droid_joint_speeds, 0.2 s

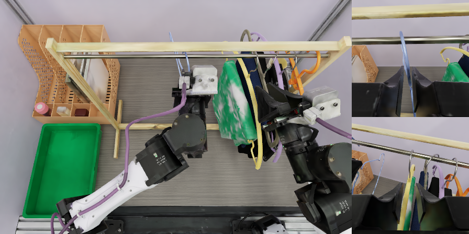R joints 22 64 92 -20 5 -4, 323 -191 534, 95 30 13, 29 -95 6, 23. L joints -58 109 126 -7 -59 13, 382 -24 504, 100 2 8, 3 -100 -6, 12. Camera 85 3 970, 37 0 -93, 0 -100 0

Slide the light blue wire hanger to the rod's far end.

[0.00, 0.00, 0.00, 0.00, 0.00, 0.00, 0.74, 0.00, 0.02, 0.04, -0.06, 0.00, -0.01, 0.87]
